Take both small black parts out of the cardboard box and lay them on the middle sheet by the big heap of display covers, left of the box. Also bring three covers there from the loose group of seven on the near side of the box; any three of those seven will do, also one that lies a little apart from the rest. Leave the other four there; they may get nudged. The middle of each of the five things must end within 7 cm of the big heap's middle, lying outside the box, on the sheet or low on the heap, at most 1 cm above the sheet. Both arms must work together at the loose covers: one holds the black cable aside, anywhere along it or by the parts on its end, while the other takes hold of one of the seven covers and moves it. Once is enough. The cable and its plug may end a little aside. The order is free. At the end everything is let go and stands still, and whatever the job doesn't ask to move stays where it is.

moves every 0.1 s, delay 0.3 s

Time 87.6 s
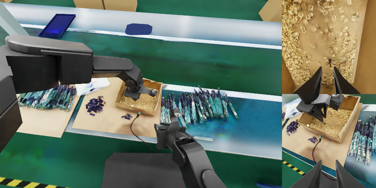C560 R516623286464567565593528523025e583600196 L493647328500600501468501405020e437549308

L499503498
L499503498
L499503498
L499503498
L499502498
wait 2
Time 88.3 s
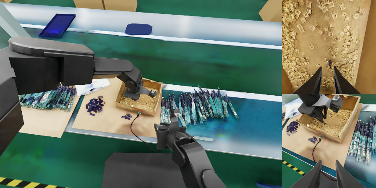C560 R516623286464567565593528523025e583600196 L492649328500600500468500405020e438550308

hold
L500503498500499500500
L501505497500498500500
L501506497
L501504500
L500502502
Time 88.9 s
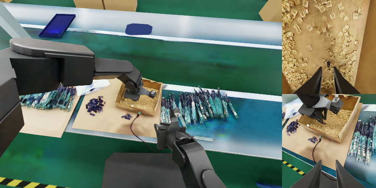C560 R516623286464567565593528523025e583600196 L492650327500600500468500405020e438551308

L499502502
L499502501
L500502500
hold
L501501500
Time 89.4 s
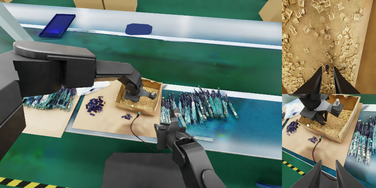C560 R516623286464567565593528523025e583600196 L492652327499600500469500405020e439552307

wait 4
L500500501501500500495
L500501500500500500495
L500500499500500499495
L500500500500500500495
L499500499500500500495
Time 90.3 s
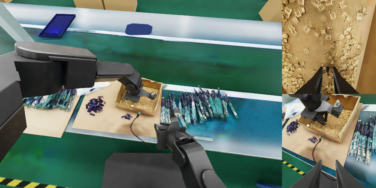C560 R516623286464567565593528523025e583600196 L492652327499600501469500405017e439552307

L500499500500500500495
L500499499500500500495
hold
hold
hold
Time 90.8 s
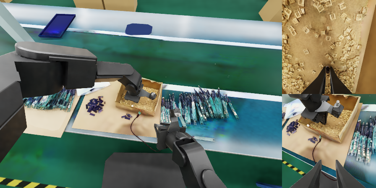C560 R516623286464567565593528523025e583600196 L492652327500600500469500405006e439553307

L502490498
L503481497500500499508
L505463496
L502447503
L498438506
L493439502501502498500
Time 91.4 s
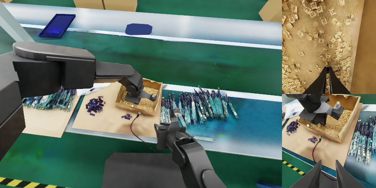C560 R516623286464567565593528523025e583600196 L492648323498600498469498405005e436550307

L479461497501503499500
L469480497502504499500e464491488
L462492495501503499500e463496484
L477497494
L477496495500502500500
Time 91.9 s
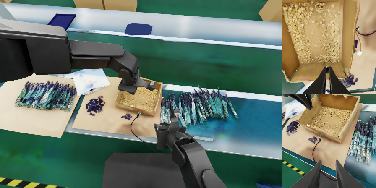C560 R516623286464567565593528523025e583600196 L487627325499600500467500406005e425539308

L473496494500504500500
L462495494500503500500
L470497499
L475496498
L473495497501503500500
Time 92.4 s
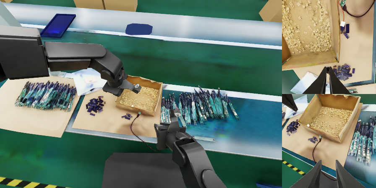C560 R517623286464567565593528523025e583600196 L471626321500600499462500407005e411537301

L462494495501503500500
L470495500e479496484
L474497499501501500500e482498485
L475500498501503499500
L464503491499503500500
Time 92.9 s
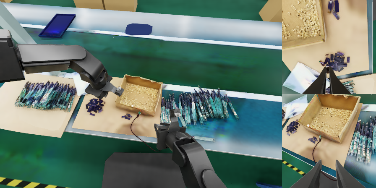C560 R516623286464567565593528523025e583600196 L457626319500600499460499408005e401534295

L473502495
L479509496
L479518495500503499500
L472524493499502500500
L474515497
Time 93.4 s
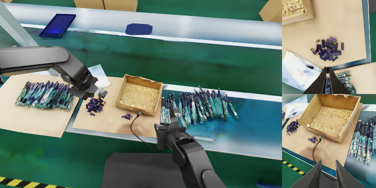C560 R516623286464567565593528523025e583600196 L444627318500600500456500410005e393532289

L476517499500499502500
L477522499501502501500
L473527494
L477519495
L483516499500499502500
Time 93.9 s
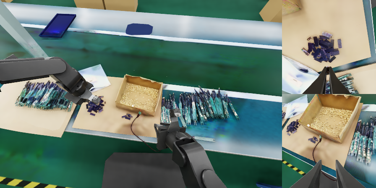C560 R516623286464567565593528523025e583600196 L437635316502600501450502413005e391535286

L489516503
L490517500
L492515500e503511499
L496511502e503510499
L498507503
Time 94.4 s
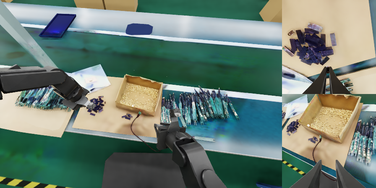C560 R516623286464567565593528523025e583600196 L429645314501600501450501413005e391539284

L498505505
L498506506
L499508504
L499508504
L498506503
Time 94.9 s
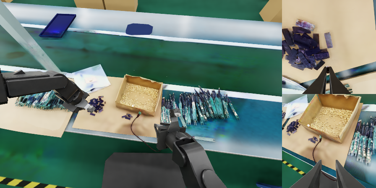C560 R516623286464567565593528523025e583600196 L428649313500600500450500413005e391542284

L498503503
L498501503
L498500503
L498500503
L498501503
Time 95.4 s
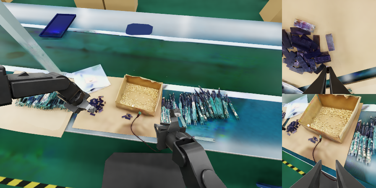C560 R516623286464567565593528523025e583600196 L428651314500600500450500413005e392543285

L498500503
hold
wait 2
L500500500500500500514
L500500500500500500510
L501500500500500500506
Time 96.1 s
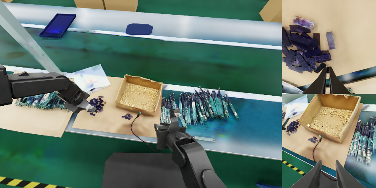C560 R516623286464567565593528523025e583600196 L427652314500600500451500413005e393544285

hold
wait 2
L500492500
L500483500
L497466497
L493453497
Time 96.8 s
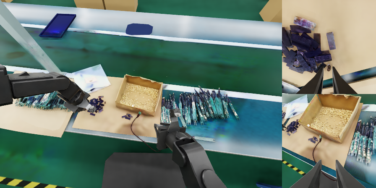C560 R516623286464567565593528523025e583600196 L428652315499600500451500413015e392543284

L482451492
L478457486
L479465482
L482470486
L490478491
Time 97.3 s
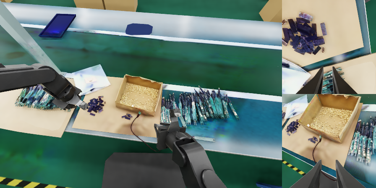C560 R516623286464567565593528523025e583600196 L422637311499600500451499413015e385534279

L493483493
L498489497
L500493499
L502495501
L501495500
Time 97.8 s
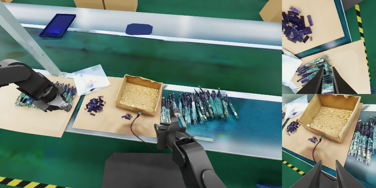C560 R516623286464567565593528523025e583600196 L414627306500600499451499413015e377526270

L501495500
L501495500
L500496501
hold
hold
hold
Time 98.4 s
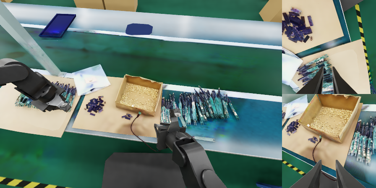C560 R516623286464567565593528523025e583600196 L414626306500600500451500413015e377525269

hold
hold
hold
hold
hold
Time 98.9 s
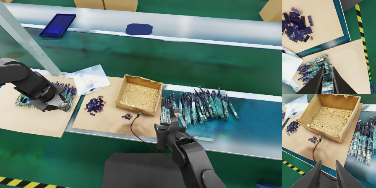C560 R516623286464567565593528523025e583600196 L414626306500600500451500413015e377525269

hold
hold
hold
hold
hold
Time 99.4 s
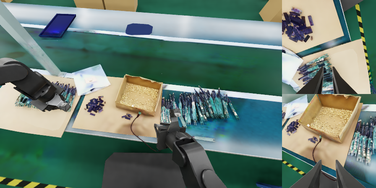C560 R516623286464567565593528523025e583600196 L414626306500600500451500413015e377525269

hold
hold
hold
hold
hold
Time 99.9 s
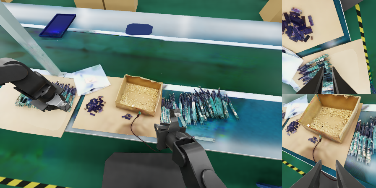C560 R516623286464567565593528523025e583600196 L414626306500600500451500413015e377525269

done
